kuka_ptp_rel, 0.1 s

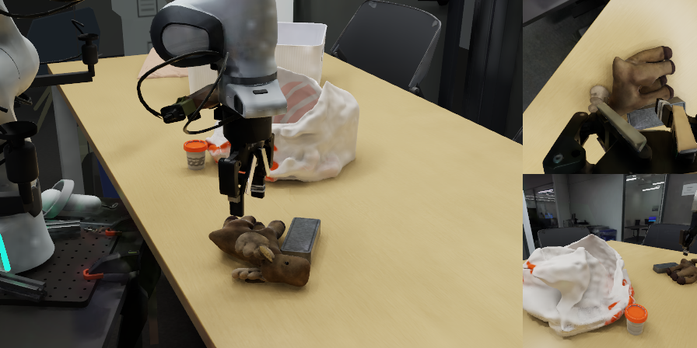R joints -3 -9 -10 -147 -3 138 14, 427 -96 104, -1 0 -100, 41 91 0, 69. Camera 471 -1087 591, -2 92 -40, 100 2 0

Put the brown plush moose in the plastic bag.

PTP_REL {A1 0.04, A2 0.70, A3 -0.08, A4 -0.22, A5 0.27, A6 0.91, A7 -0.47}
GRIP(70.1)
